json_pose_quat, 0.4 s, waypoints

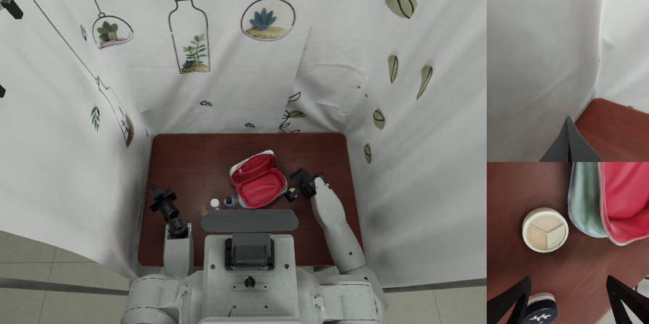R 486 -240 55, 36 12 -93, 73 59 35, 77. L 430 360 217, 83 56 -7, 56 -83 -4, 0. Camera 5 10 1346, 41 0 -91, -2 -100 -1
{"right": {"position": [0.486, -0.240, 0.055], "rotation": [0.136, 0.435, 0.880, 0.133], "gripper": 0.077}, "left": {"position": [0.430, 0.360, 0.217], "rotation": [0.214, -0.702, -0.199, -0.649], "gripper": 0.000}}

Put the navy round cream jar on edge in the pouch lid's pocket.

{"right": {"position": [0.508, -0.327, 0.052], "rotation": [0.194, 0.367, 0.907, -0.077], "gripper": 0.078}}
